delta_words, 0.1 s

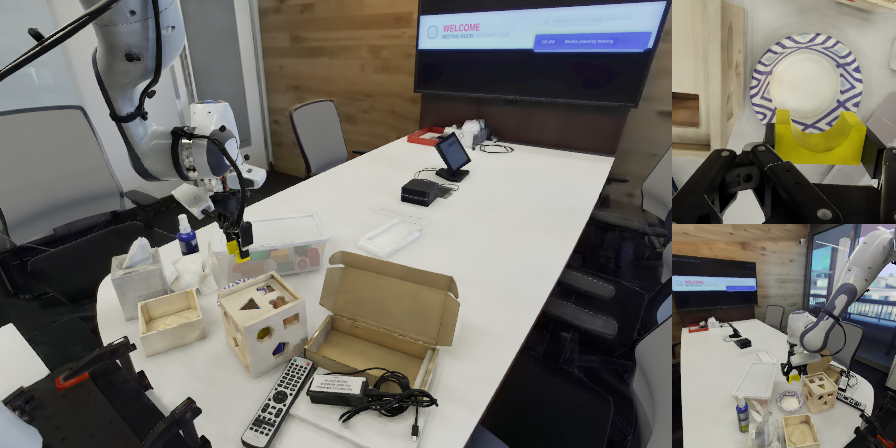R -246 455 772, 1 100 2, -64 -1 77, 62. Camera 636, -1 45 89, 100 2 0

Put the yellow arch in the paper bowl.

R right 1 down 80 away 21 tipnear 1 tipleft 1 close 41
